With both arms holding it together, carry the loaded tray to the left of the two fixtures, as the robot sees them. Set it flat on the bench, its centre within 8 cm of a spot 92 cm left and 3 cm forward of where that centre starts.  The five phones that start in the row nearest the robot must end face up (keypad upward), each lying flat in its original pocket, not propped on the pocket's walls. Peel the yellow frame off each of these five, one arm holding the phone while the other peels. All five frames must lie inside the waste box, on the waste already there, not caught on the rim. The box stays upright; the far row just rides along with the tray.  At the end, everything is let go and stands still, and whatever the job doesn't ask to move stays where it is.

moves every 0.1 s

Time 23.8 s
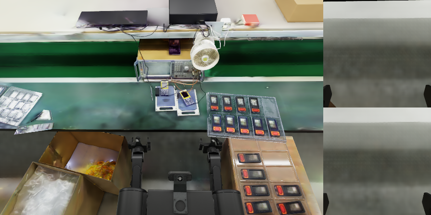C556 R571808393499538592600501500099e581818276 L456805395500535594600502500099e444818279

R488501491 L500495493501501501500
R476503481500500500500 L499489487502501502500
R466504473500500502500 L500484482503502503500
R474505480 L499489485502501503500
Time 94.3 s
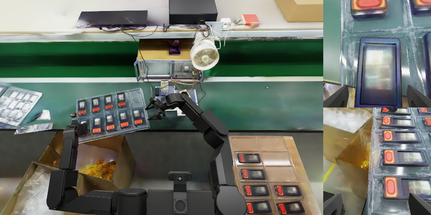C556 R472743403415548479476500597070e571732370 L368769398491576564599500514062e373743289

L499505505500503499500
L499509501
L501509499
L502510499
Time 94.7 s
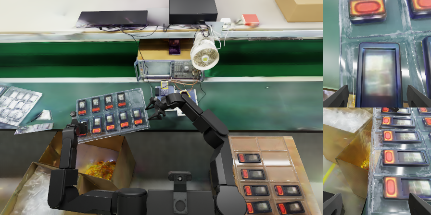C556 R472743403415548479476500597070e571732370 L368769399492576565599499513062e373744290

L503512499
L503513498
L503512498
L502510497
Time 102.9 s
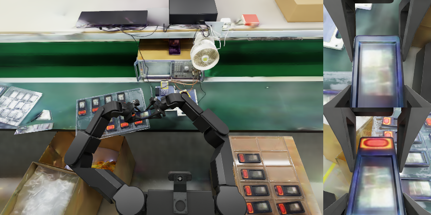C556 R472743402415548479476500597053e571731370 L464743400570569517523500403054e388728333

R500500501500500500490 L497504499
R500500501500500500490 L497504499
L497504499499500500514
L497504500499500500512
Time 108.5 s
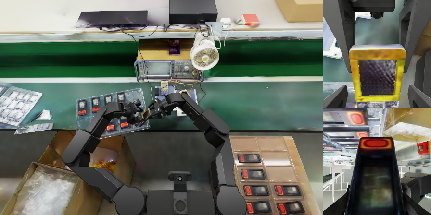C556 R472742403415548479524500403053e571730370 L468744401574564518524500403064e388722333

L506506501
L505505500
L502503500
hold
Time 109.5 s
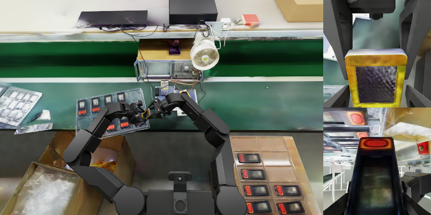C556 R472742403415548479524500403053e571730370 L470745401574564518523500403059e389723334

L500499501500500500495
L499499501500499499495
L499500501500499500495
L498500500500500500495
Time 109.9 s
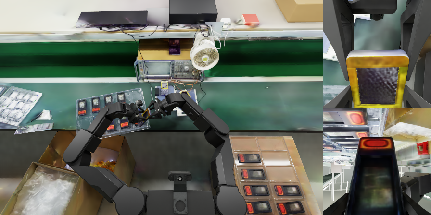C556 R472742403415548479524500403053e571730370 L470745402574564518524500403052e389723334

L499500500500500500495
L499500500500500500495
L498499500500500500509
L497498500
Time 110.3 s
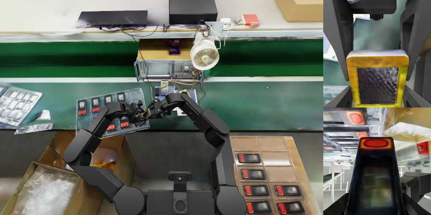C556 R472742402415548479524500403053e571730370 L470745402575564518523500403052e389723334

L497498500
L497497499
L494495499
L493494498
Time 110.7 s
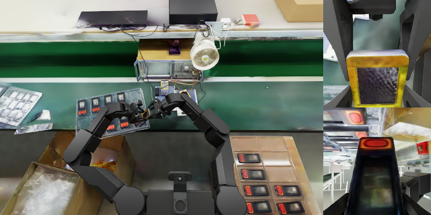C556 R472742402415548479524500403053e571730370 L470745401575564517523499403052e389723334

L486488497
L479482496
R502501504 L482484498
R504502505 L488490502502497500500
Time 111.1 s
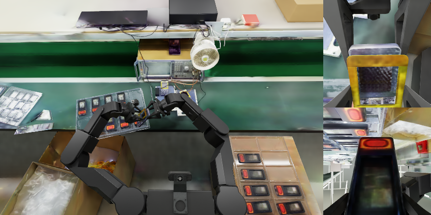C556 R471742402414547478525500403053e571730370 L465741400575564516522499402052e387721332

R503501502 L495496502
R502501501 L496497502
R502501501 L496497502
R502501501 L496497502
L496497502
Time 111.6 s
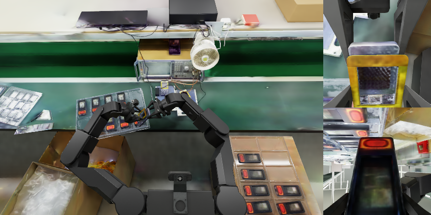C556 R471742402414547479524500403053e571730370 L465741400575564516522499402052e387721331

L497497501
L498498501
hold
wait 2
L490506490499498502500
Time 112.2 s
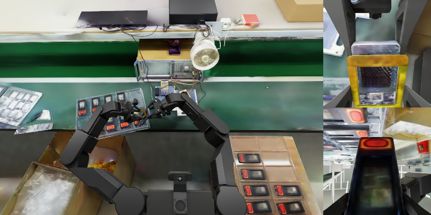C556 R472742402414547479524500403053e571730370 L464740400574564518524499403053e386721330

L481512479498496505500
L477517469497496507500
L491514476498500505500
L494516477498501505500
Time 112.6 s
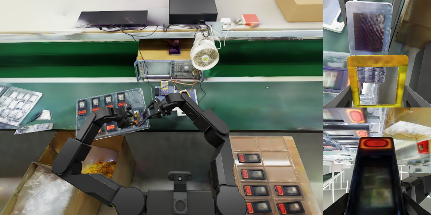C556 R472742402414547479524500403053e571730370 L454743393569569522531499405053e381720319

L488519474497499507500
L482521468496497508500
L489516478497499505500
L493517477497500505500
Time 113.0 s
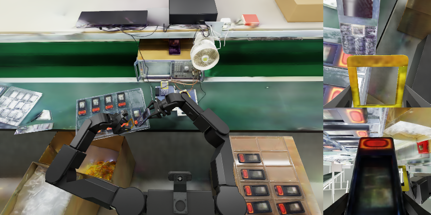C556 R472742402414547479524500403053e571730370 L447747386562575524537499407053e377720310

L488521474496499507500
L482524466496498508500
L488518477497498505500
L492518476496500504500
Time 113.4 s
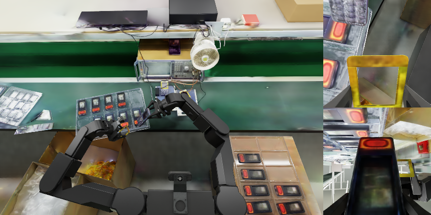C556 R472742402414547479524500403053e571730370 L440752378555580525541500409053e374720300

L488521474496499506500
L482524468495497508500
L489517477496498505500
L493517477497500504500
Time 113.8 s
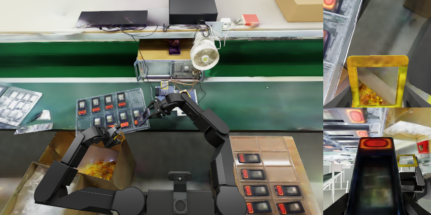C556 R472742402414547479524500403053e571730370 L432757370547585525546501411053e373719291

L488520473496498506500
L481523467495496507500
L489516477496499505500
L492517478496500504500
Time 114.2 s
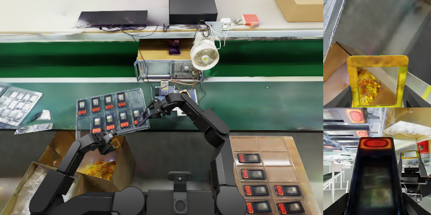C556 R472742402414547479524500403053e571730370 L424762362538589526552502414053e372718281

L489520475496499505500
L482524468495497507500
L490517478496498505500
L493517480496499503500
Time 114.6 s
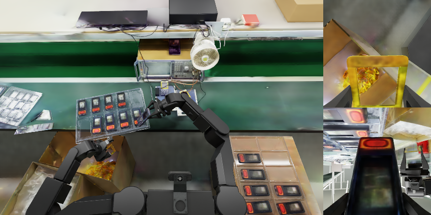C556 R472742402414547479524500403053e571730370 L417768355531592525556504417053e373717273

L488523478496499505500
L482528472494497506500
L491518480495499504500
L493520485496500504500e502490497
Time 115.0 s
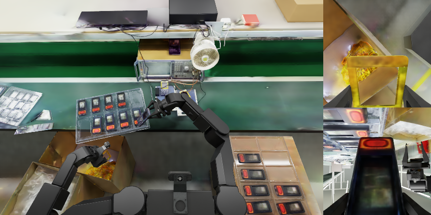C556 R472742402414547479524500403053e571730370 L409775349522595523560506420053e374715267

L488527486497499505500e502489498
L482531481494497506500
L490517490497498503500
L492523494497498502500
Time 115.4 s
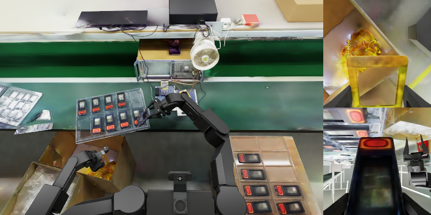C556 R472742402414547479524500403053e571730370 L404784346515596522562509422053e374713266

L485531497497497504500
L483538494494497504500
L490526496495498502500
L495526503496499501500
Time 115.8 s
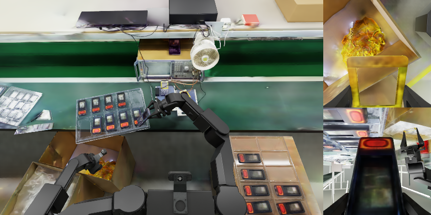C556 R472742402414547479524500403053e571730370 L396793345508598520566510425053e374713270

L493532509498500502500
L491540508496500503500
L495528503496500502500
L497527506496500501500
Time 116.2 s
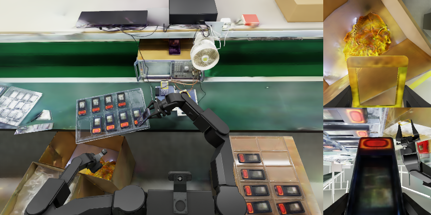C556 R472742402414547479524500403053e571730370 L392803349504598519567512427053e373716278

L494532511497500501500
L494539514496500502500
L497527507497500502500
L498527507497500501500
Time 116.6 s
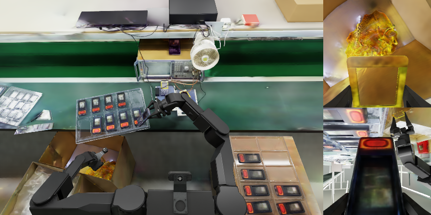C556 R472742402414547479524500403053e571730370 L389813355502598519568512428053e372719287

L496532512
L495540516496501501500
L498528509497500501500
L496528508497500502500
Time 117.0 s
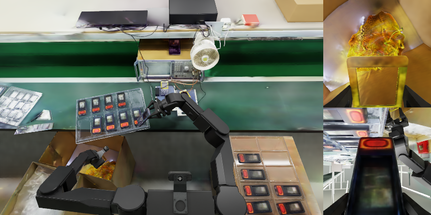C556 R472742402414547479524500403053e571730370 L387823361500598518569513429053e373724297

L496533510497500502500
L495540514497500502500
L501529508
L497529506497500501500e505521517
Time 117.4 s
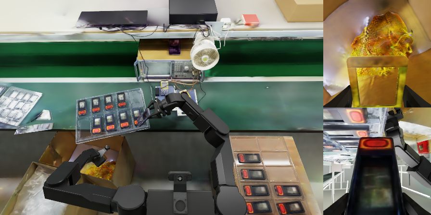C556 R472742402414547479524500403053e571730370 L385833366498599516569513429053e375730306

L496535508497500501500e507526520
L497540514498499501500
L503525514
L501525511499500501500
